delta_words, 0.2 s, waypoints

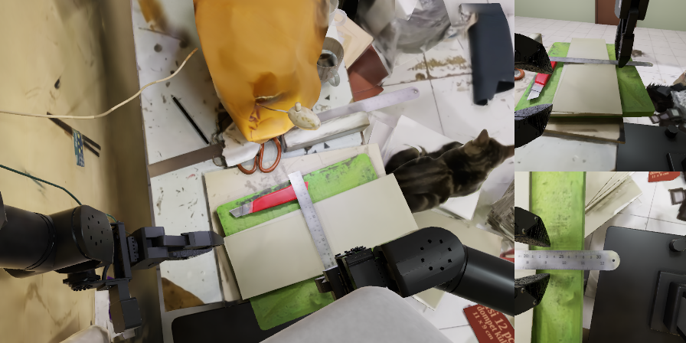R 156 994 38, -3 100 4, -93 -1 -36, 35. L -83 927 95, 78 61 11, -59 78 -20, 39. Camera 1029, 0 97 25, 100 0 0

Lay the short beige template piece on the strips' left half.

R left 2 away 6 tipaway 0 open 1 L right 0 tipaway 0 open 1
